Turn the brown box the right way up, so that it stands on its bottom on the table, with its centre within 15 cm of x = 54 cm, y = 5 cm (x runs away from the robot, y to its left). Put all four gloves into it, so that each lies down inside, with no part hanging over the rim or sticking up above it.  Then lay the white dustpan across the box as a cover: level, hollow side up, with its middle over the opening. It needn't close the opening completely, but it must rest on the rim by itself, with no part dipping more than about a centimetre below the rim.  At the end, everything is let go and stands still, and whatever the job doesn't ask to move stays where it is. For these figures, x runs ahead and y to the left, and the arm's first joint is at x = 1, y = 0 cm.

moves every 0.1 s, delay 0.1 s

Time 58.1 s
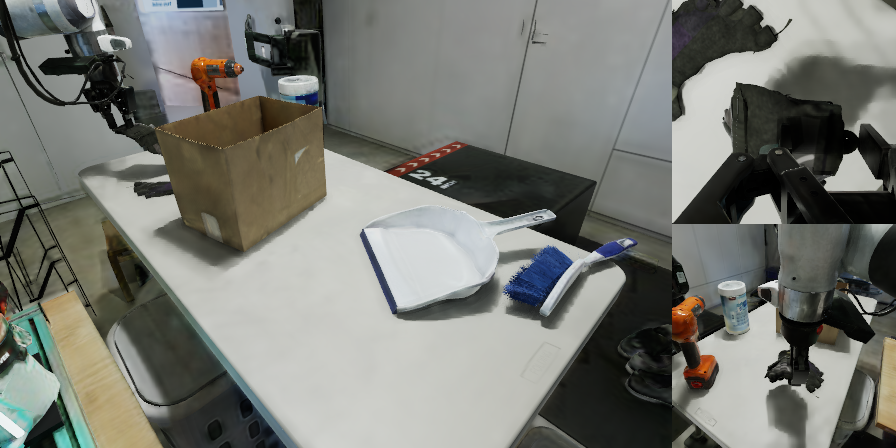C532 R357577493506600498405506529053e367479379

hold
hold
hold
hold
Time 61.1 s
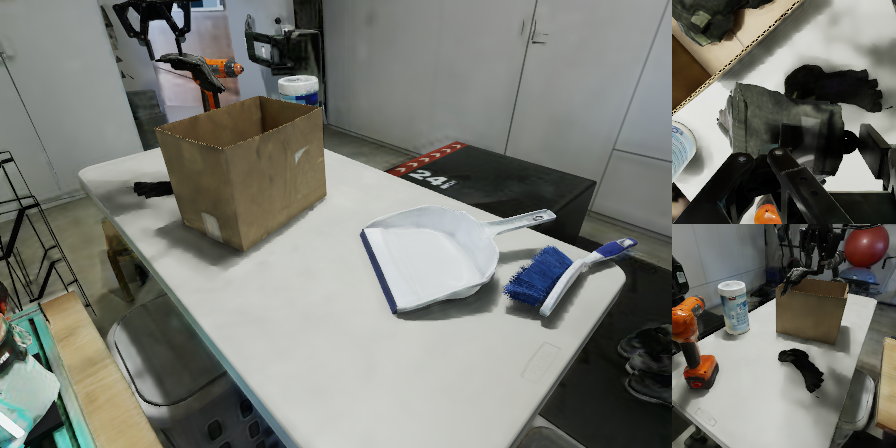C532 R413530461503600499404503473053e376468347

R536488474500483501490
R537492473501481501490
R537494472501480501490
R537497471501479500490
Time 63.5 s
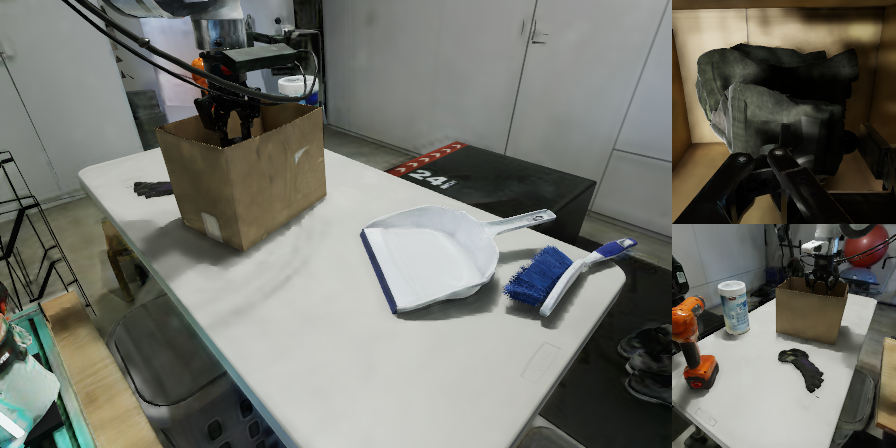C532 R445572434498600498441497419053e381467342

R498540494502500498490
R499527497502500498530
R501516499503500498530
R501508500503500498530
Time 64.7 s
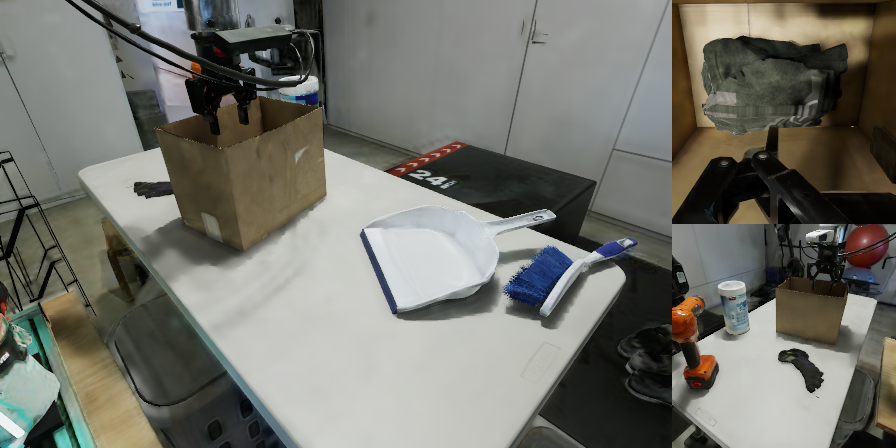C532 R444554433498600502442500418059e379467335

R502466496498501497495
R503489496497502497500
R503499497496502497500
R503501497496502497500
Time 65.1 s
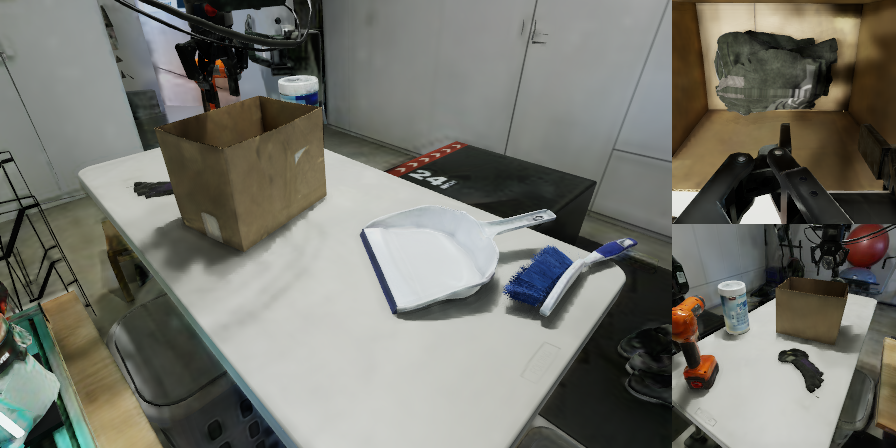C532 R444545433498600503443501418053e378467332

R503500498497502497500
R503499499498502498500
R503498499
R503498499
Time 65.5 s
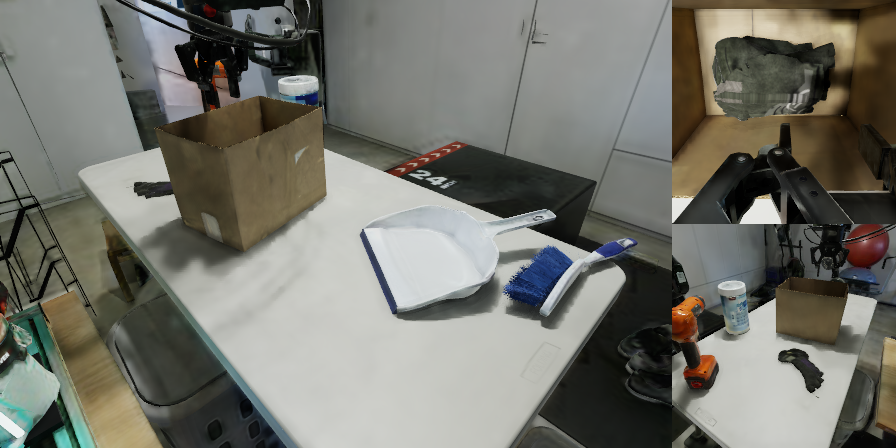C532 R444546433500600500442500419053e378467333

R502499499
hold
hold
hold
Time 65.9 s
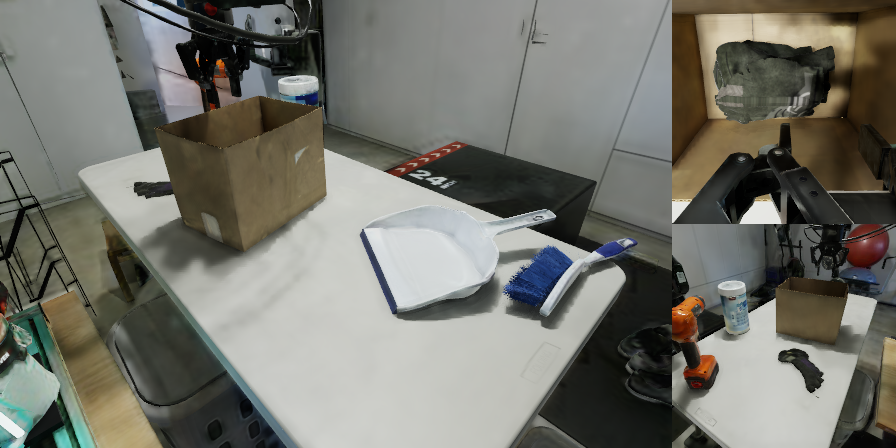C532 R445545432500600500441500419053e378467333

hold
Re500500500
R498500502500502500500e500500500
R496501503500504500500e500500501
R494501505500507500500e500500502
R492501508500509500500e500500503
R491502510500511500500e500500504
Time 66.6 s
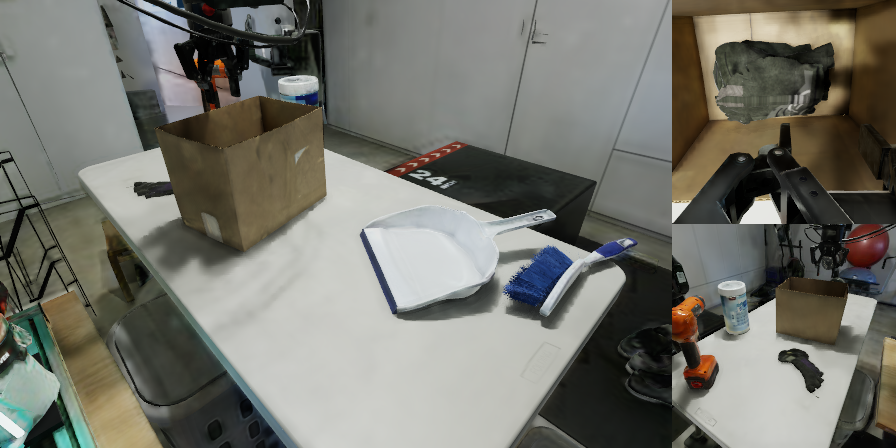C532 R444545433500600500437500423053e378467333

R489502512500514500500e500500505
R487502514500516500500e500500505
R485502516500518500500e500500506
R483503518501520500500e500500506
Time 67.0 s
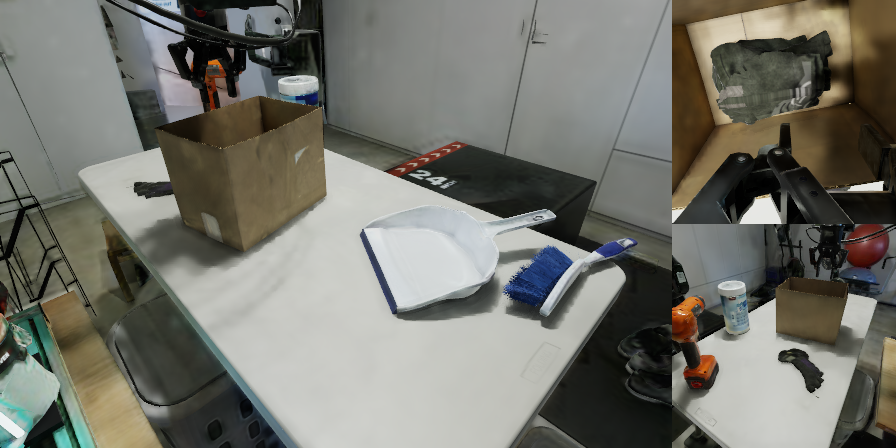C532 R441546436501600498425499433053e377467335

R481503520501522500500e500500507
R480503521501524500500e500500507
R478504523502526500500e500500508
R477504524502527500500e500500508
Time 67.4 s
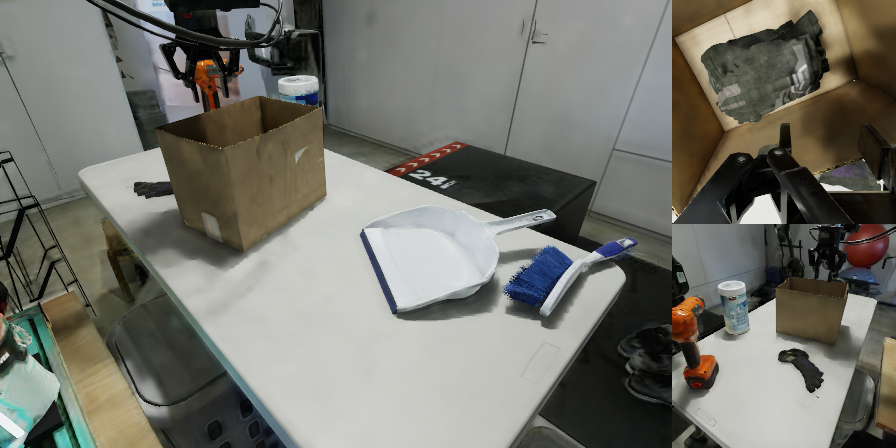C532 R435547440501600497412500453053e377467337

R476505525502528500500e500500509
R474505526503529500500e499500509
R473506526503530500500e499500509
R472506526503530500500e499500509
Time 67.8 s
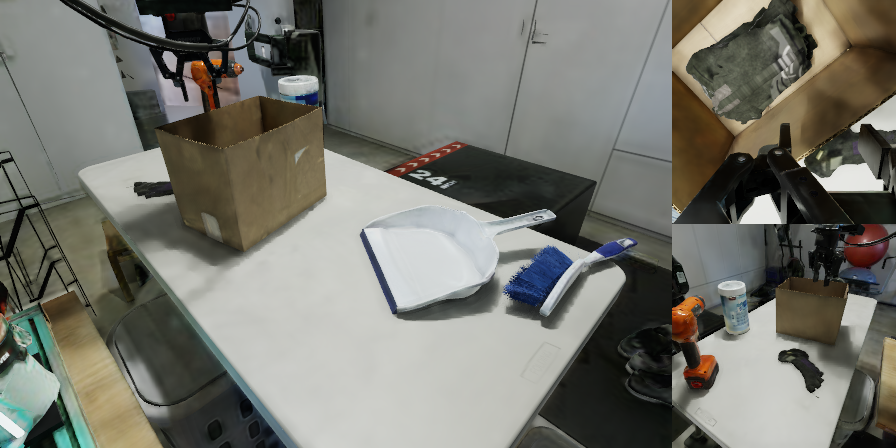C532 R428548446502600497402501481053e377467339

R471506526503531501500e499501510
R470506526503531501500e499501510
R469506526503532501500e499501510
R468507525503532501500e499501510
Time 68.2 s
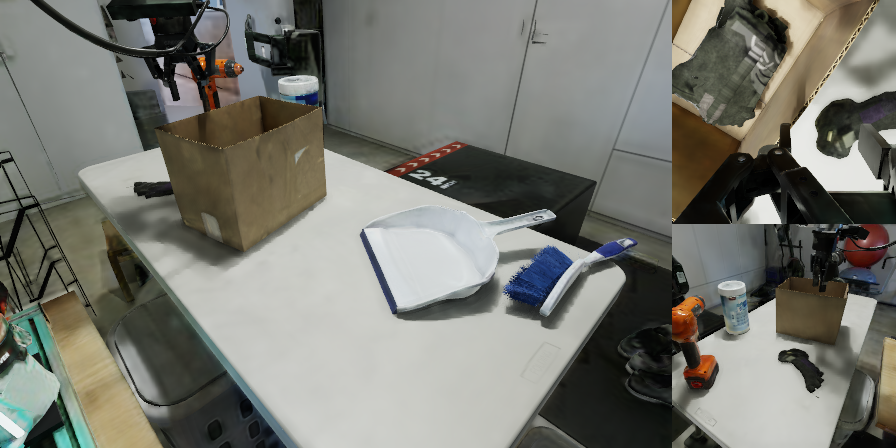C532 R420550452502600496401503512053e376467342

R468507524503532501500e498501509
R468507523503531501500e498501509
R468507522504531501500e498501509
R468506522504530502500e498501508
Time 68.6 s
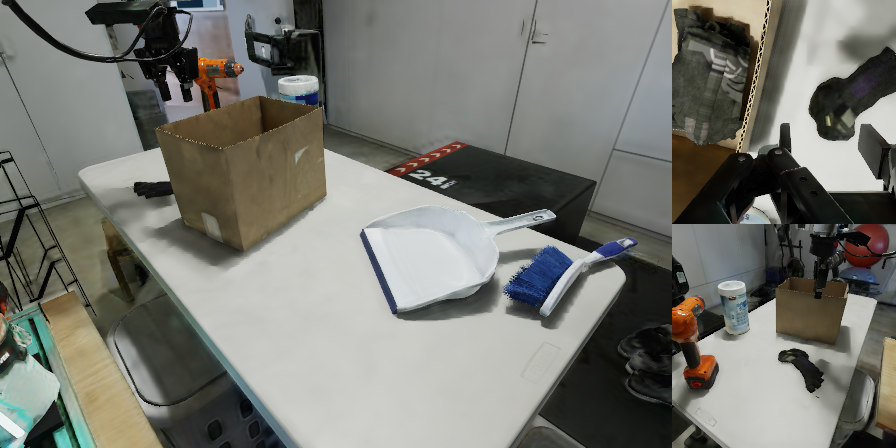C532 R411552457502600497410504543053e375467345

R468506520503530502500e498501508
R468506519503529502500e498501508
R469507518503528502500e498501508
R470507517503527502500e498501508
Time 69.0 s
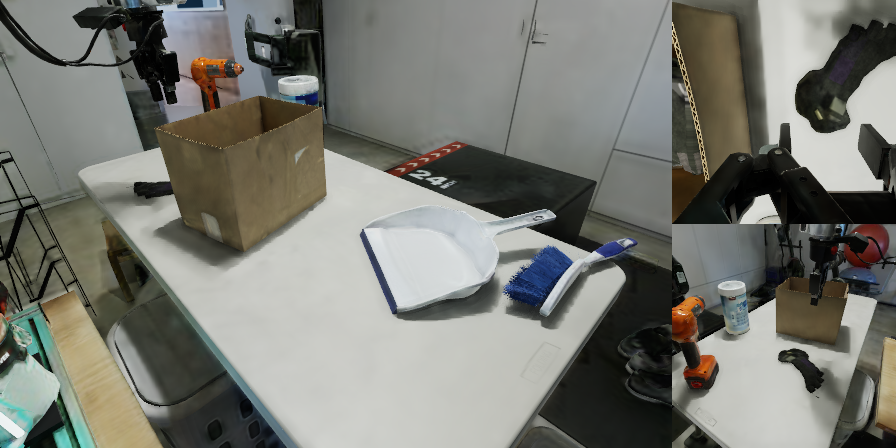C532 R402553462502600498427503568053e374467347

R471507516502525502500e498501508
R473506515502524502500e498501507
R474505514502522502500e498501507
R476505513502520502500e498501506
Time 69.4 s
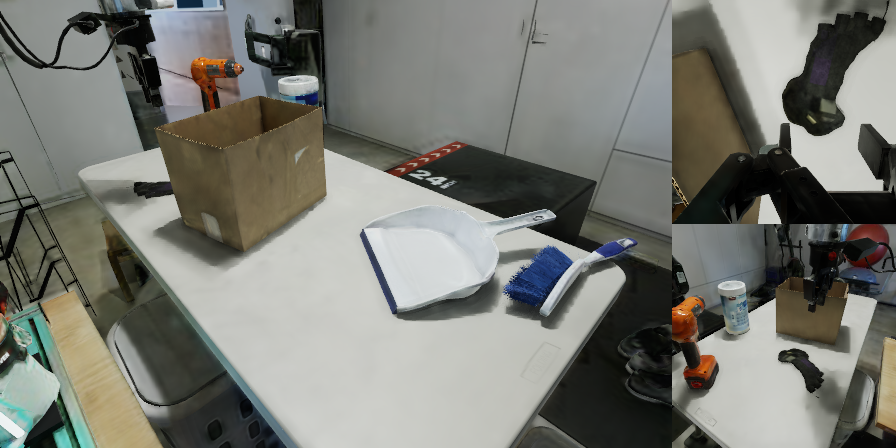C532 R395555465502600498446503584053e373468349

R477505512502518502500e498501505
R479504511503517502500e499501504
R482504509503514502500e499501503
R484503508502512502500e499500502
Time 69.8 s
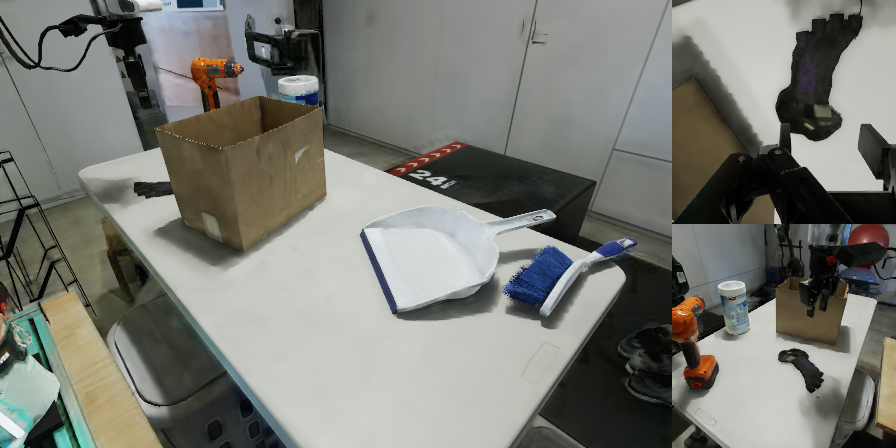C532 R390556467502600498461502592053e373468351

R487503506502509503500e500500502
R489503506502506503500e500500502
R492502505502504503500e500500501
R493501505502502502500
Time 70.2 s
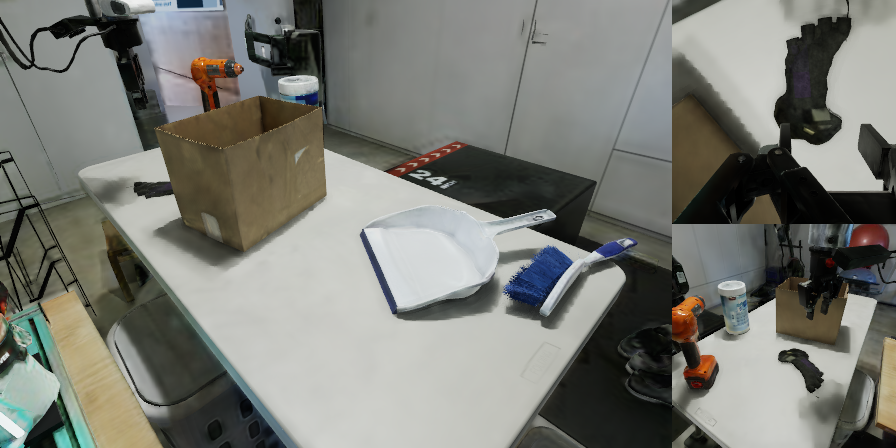C532 R388556467502600498468502595053e373468351

R494501504502501502500
R494501504
R495501504
R495501503
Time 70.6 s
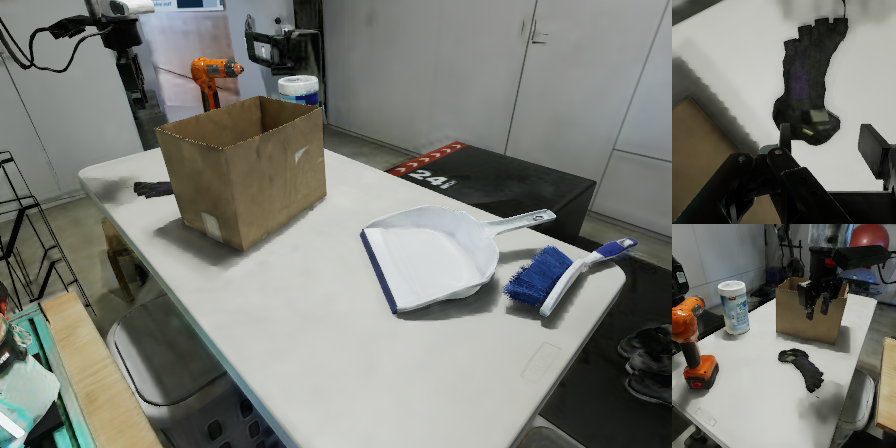C532 R387556468501600499468501595053e373468351

R497502501
R498501500
hold
hold
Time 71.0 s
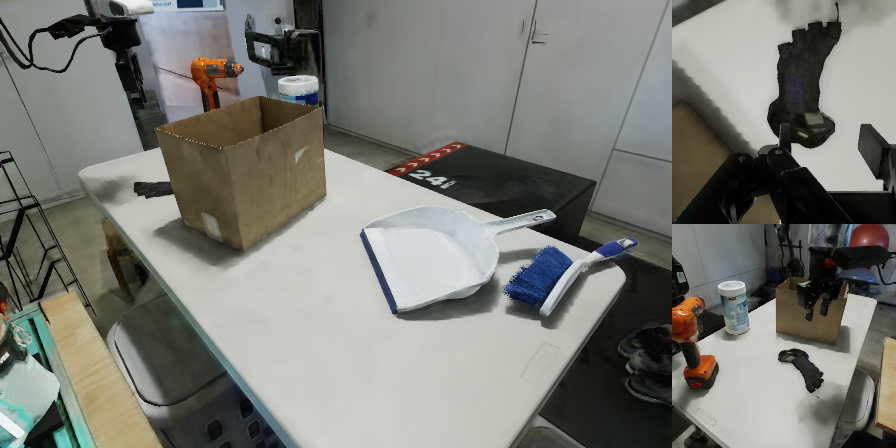C532 R386557469500600500469500595053e373468351

hold
R501501498
hold
hold
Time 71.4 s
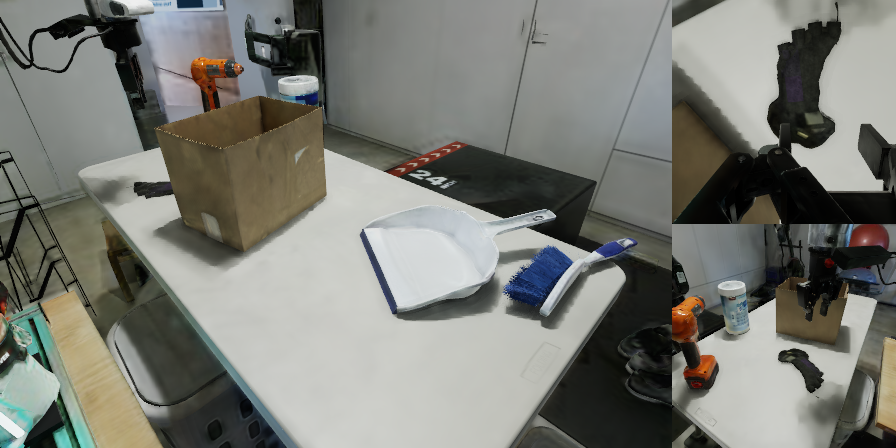C532 R386557469500600500469500595053e373468351

hold
hold
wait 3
R501513499500500500506
R502527499500499500506
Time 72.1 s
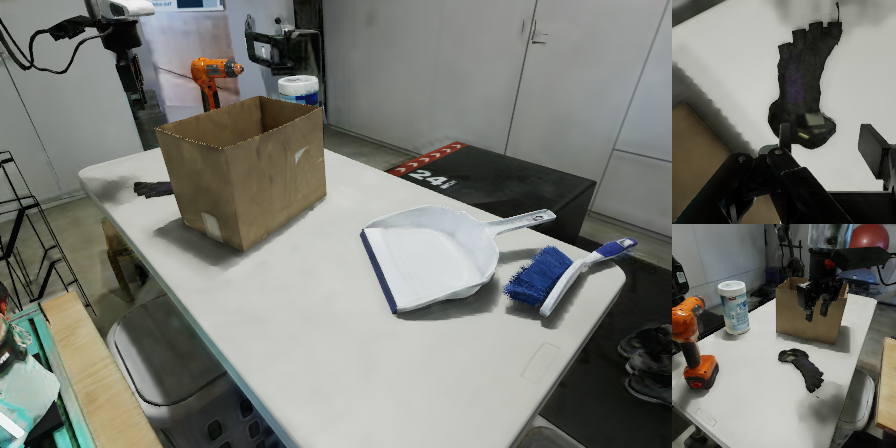C532 R386557469500600500469500595055e373468352

R504540499500499500511
R504547500499498500507
R505549501499498500512
R505549502499497500507
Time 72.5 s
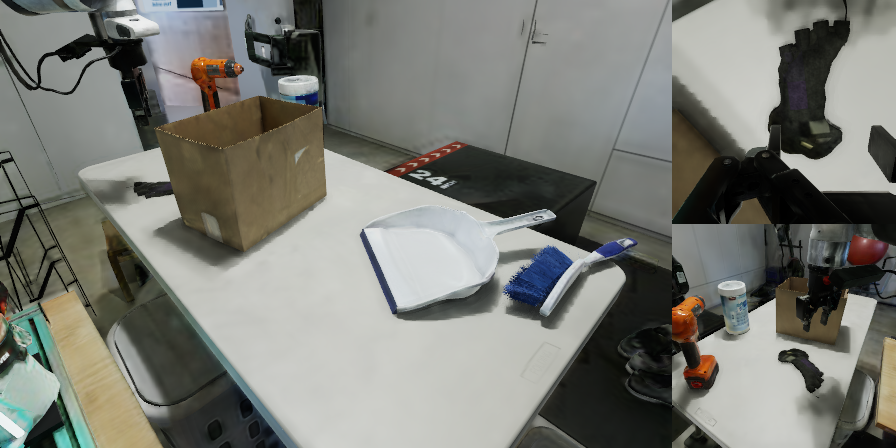C532 R387569468500600500469500595068e373469354

R506548503500497500511
R506548503500497500506
R507548502500496500511
R506548502499496500506
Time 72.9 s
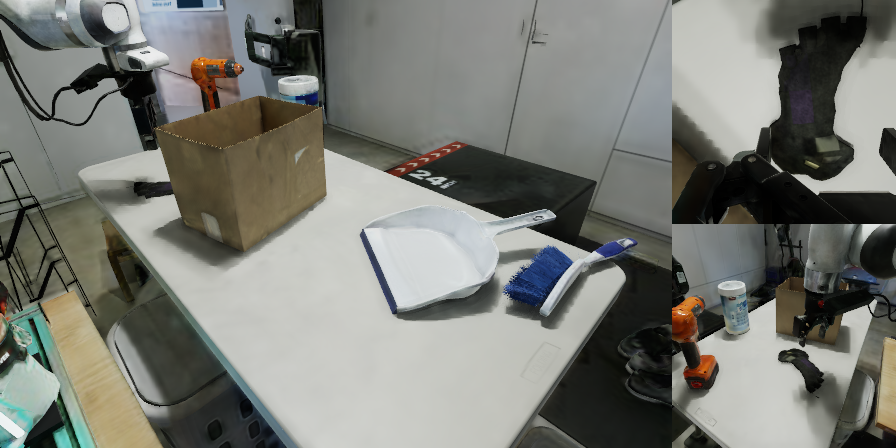C532 R388584468500600501469500595080e374470359

R506548502499496500509
R505548503499497500500
R505548503
R504548503
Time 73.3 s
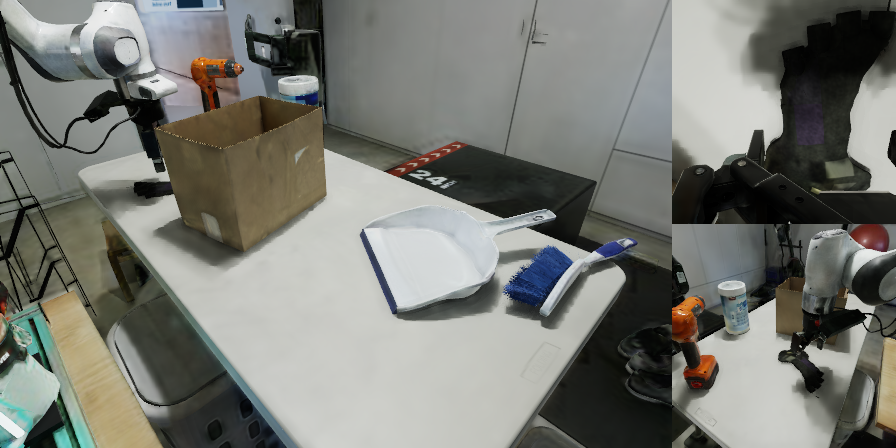C532 R389598468500600500468500595089e374472366

R504540503
R503532503
R503519503
R503510503
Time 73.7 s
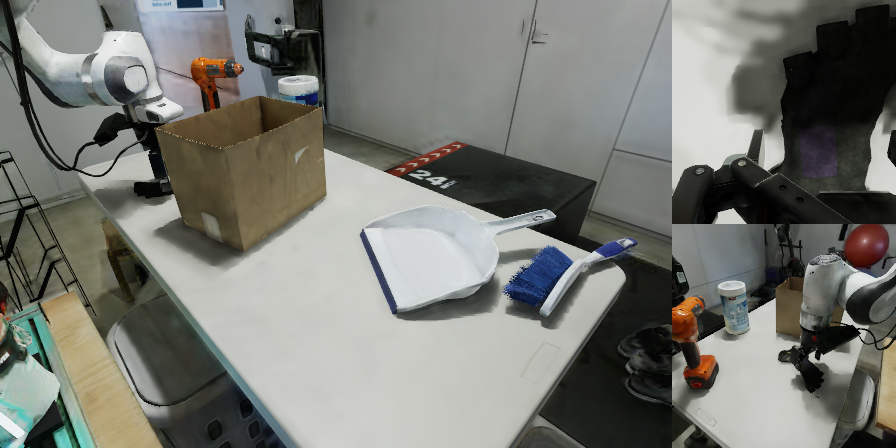C532 R389608468501600500468501595089e375475371

R503503503500497501460
R503501503500497501460
R502500503500497501460
R502499502500498501460
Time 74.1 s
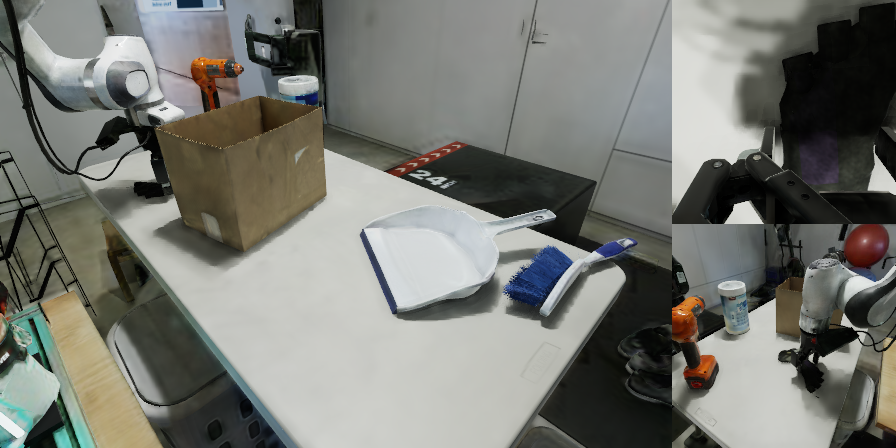C532 R389609468501600500467500594070e375475372

R502498502500498501460
R501497502500498501460
R501498501499498501460
R501498501499499500462
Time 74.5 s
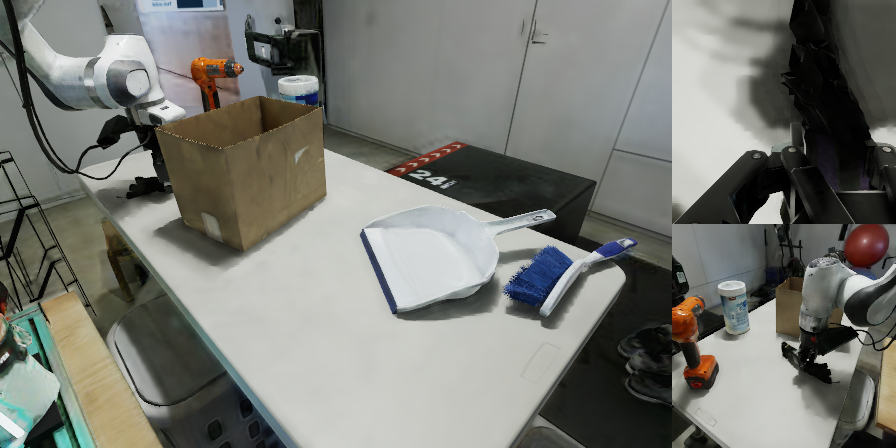C532 R389608469500600501466499594038e375475372

R501475501499499500462
R501451501499499500462
R501429500
R501415499
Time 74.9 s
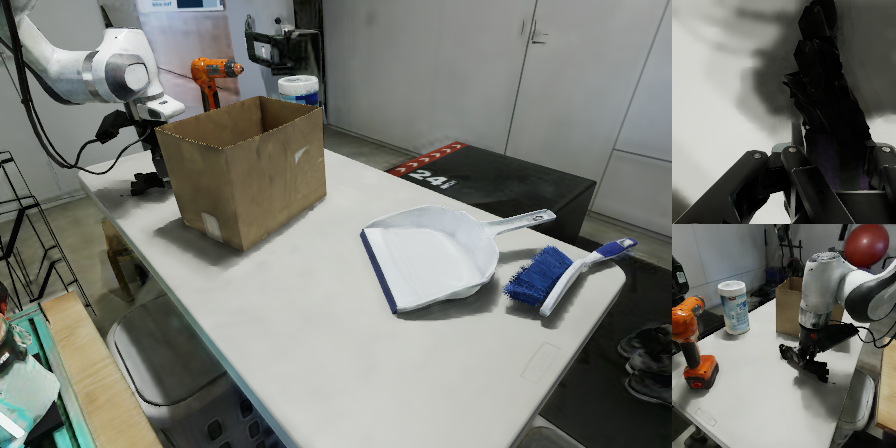C532 R389601470500600501467499594038e375474368

R501434497
R501460496
R501484495
R501498497497498500490
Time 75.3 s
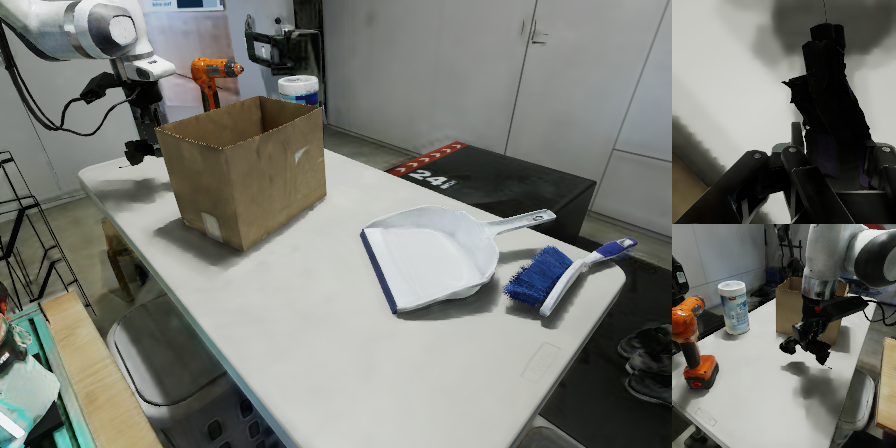C532 R389584469500600502467498594038e374470360

R501501497497498500490
R501501498497498500490
hold
R502499501
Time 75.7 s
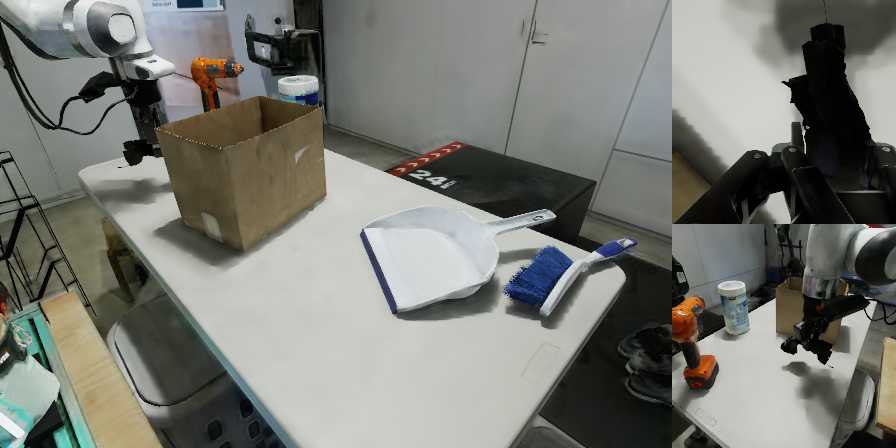C532 R389585468499600500466499594038e374470360

R502498503
R502498503
R501499503
hold
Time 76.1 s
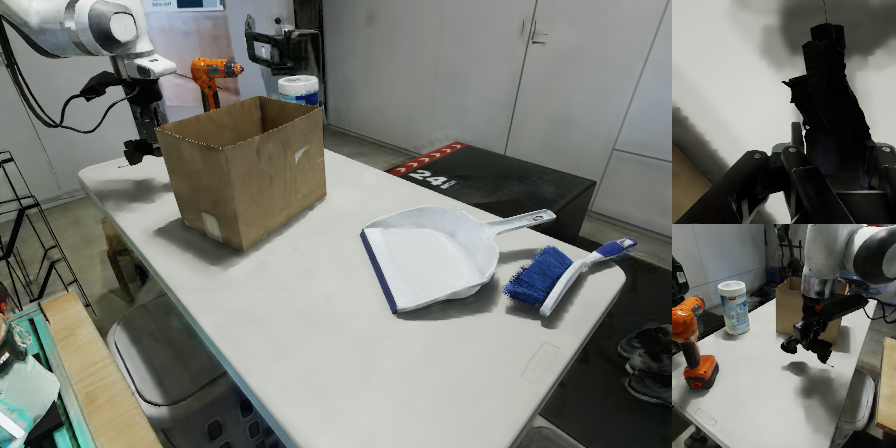C532 R390584469499600500465500594038e374470360

hold
hold
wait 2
R510479494500497499490
R520458489500494499490
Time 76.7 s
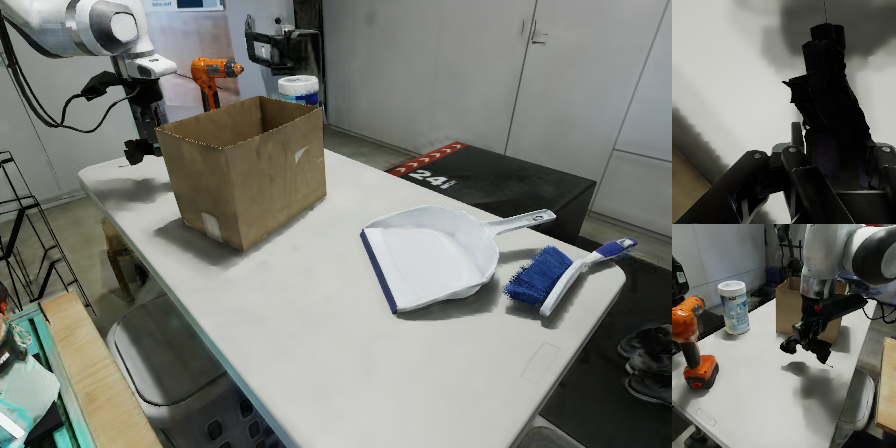C532 R390584469500600499464501593038e374470359

R529438485501491500490
R533427481501490500490
R533423479502489500490
R532425478501489500490
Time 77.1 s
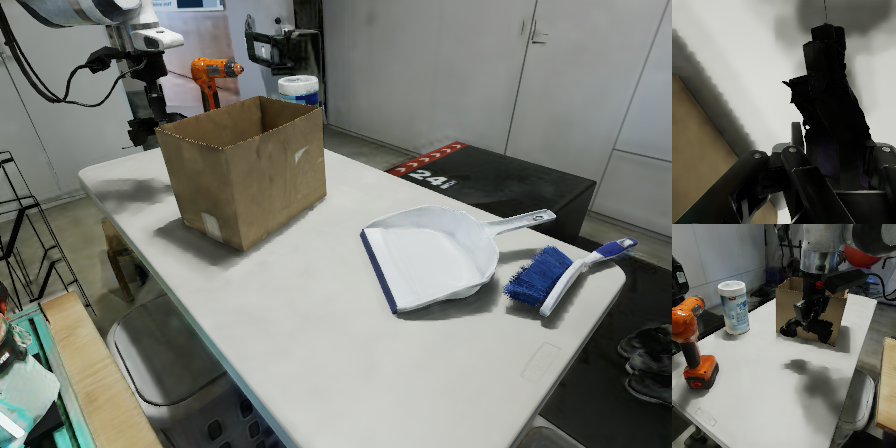C532 R399565466500600499456501590038e375469353

R533430478501488500490
R535434479501487500490
R537447479501487500490
R538458480500488500490
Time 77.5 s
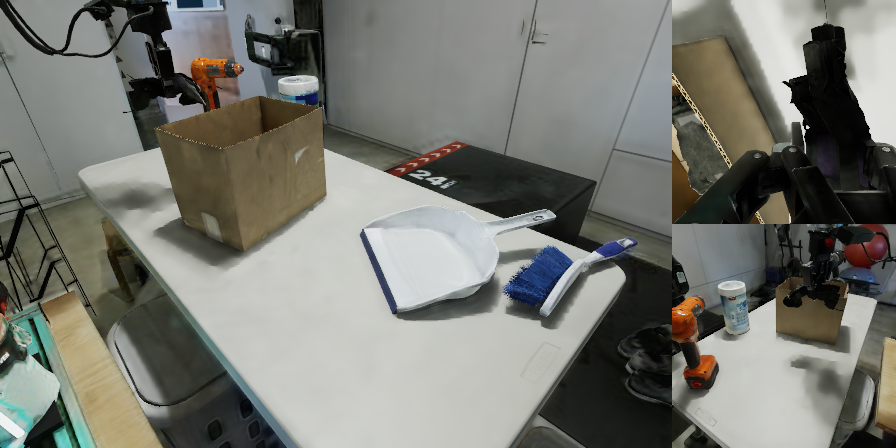C532 R410545459500600500445500584038e375467345

R538473480500488500490
R538483480500489500490
R539491480500489500490
R539495480500489500490
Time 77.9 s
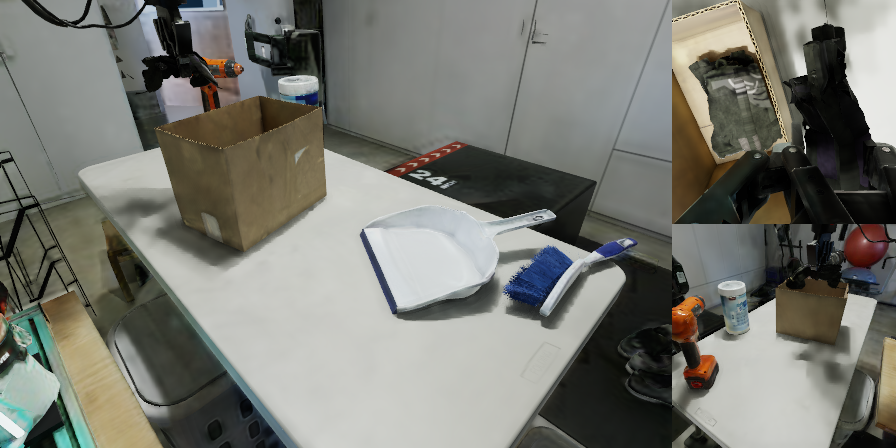C532 R422537453500600499436501577038e376467343

R539497479501489500490
R539498479501489500490
R539499479501489500490
R539500479501489500490
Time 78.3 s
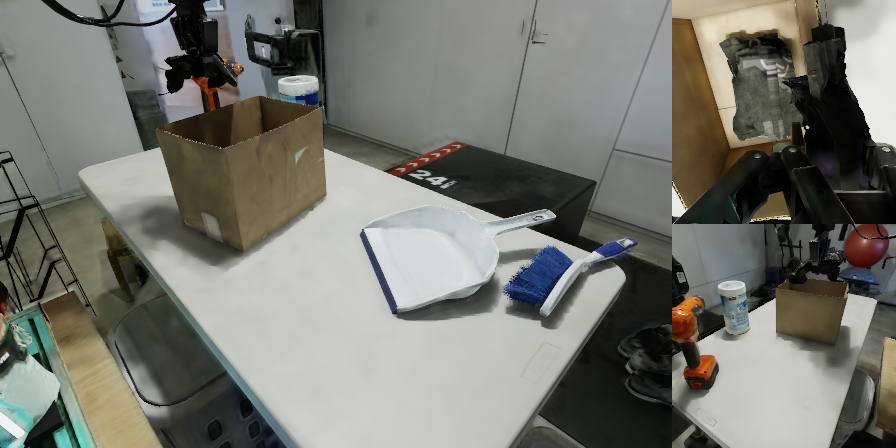C532 R435537447500600499428501570038e378467342

R537506481501489500490
R536512482501489500490
R530524487501491500490
R525535491501493499490
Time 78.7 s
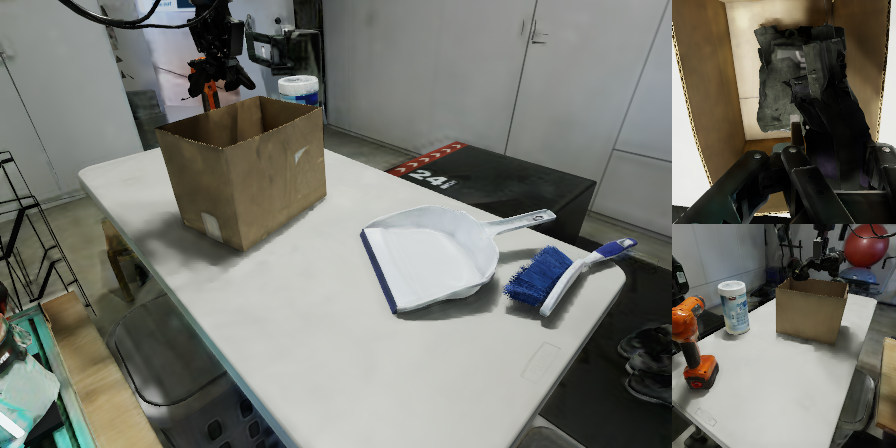C532 R446539440499600498422500562038e379467342

R516545496502495499490
R509550499502497499490
R503552501
R501551501
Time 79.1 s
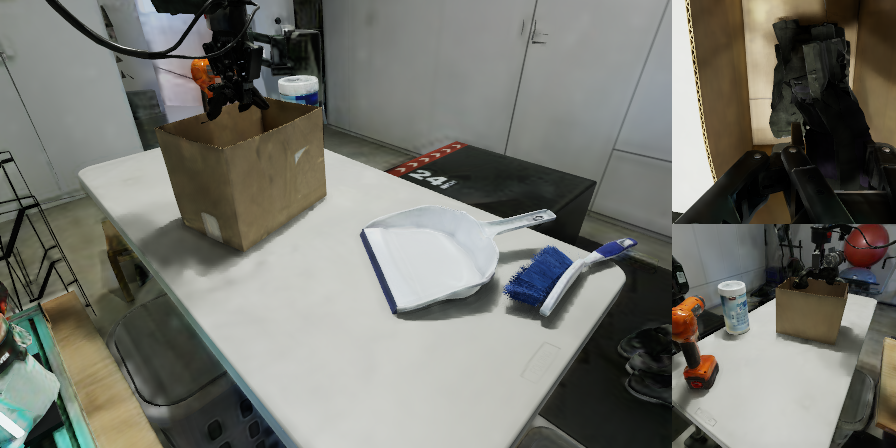C532 R450549439499600498420501559038e380468344

R500551501
R499550500
R499550500
R499550500503500500490
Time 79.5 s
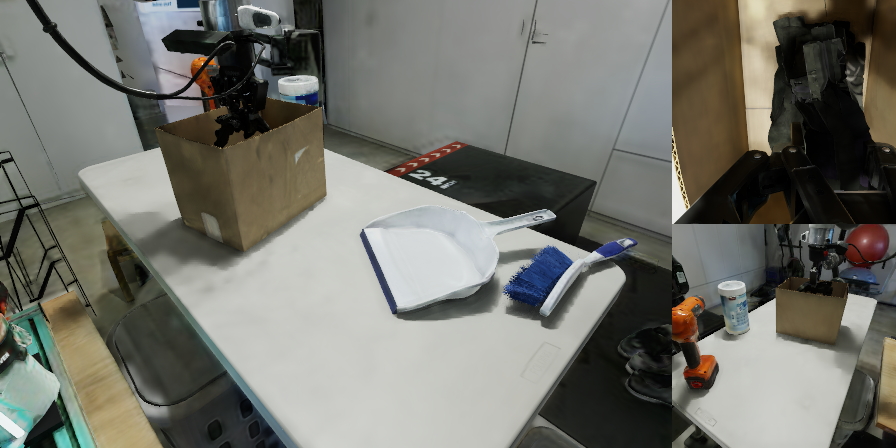C532 R450565439500600497419502559038e381468347

R499545501503500500490
R498541501503500501490
R498527502504500501530
R498516502504500501530
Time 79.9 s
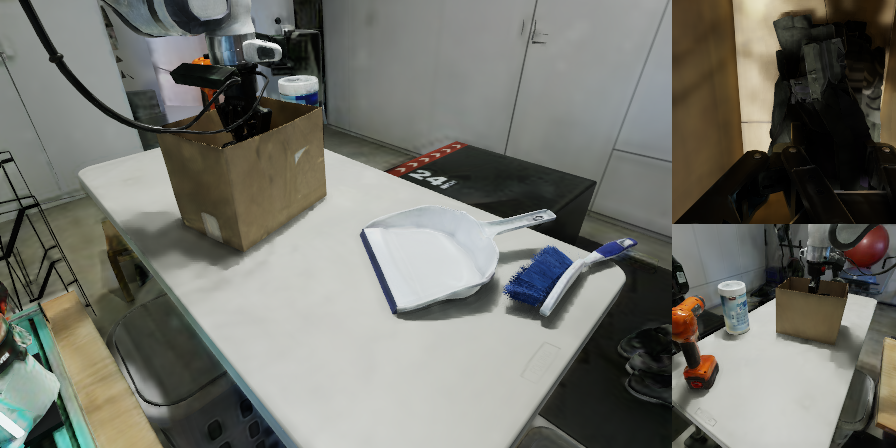C532 R450577439500600496419503558038e382469351

R498508502504501500530
R498504502504501500522
R498481501504501501512
R497459501504501501500
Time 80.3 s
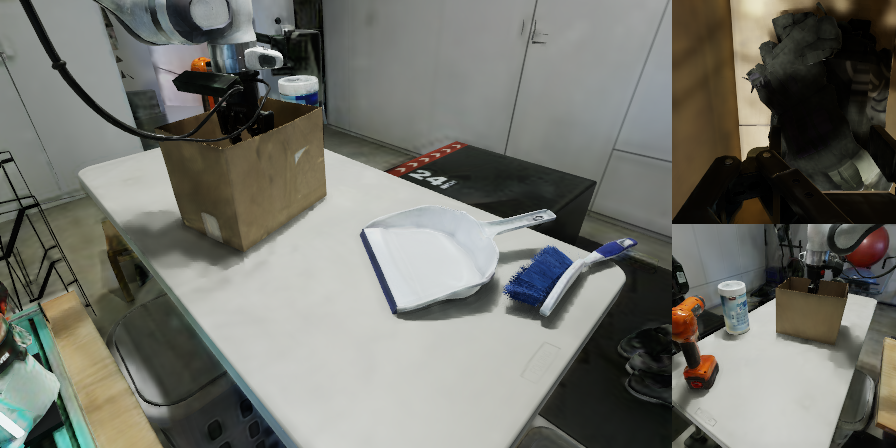C532 R451578439501600496419503558069e382469351

R497437501504501501510
R496423499503500501510
R496418498502500501521
R495420498501500500512
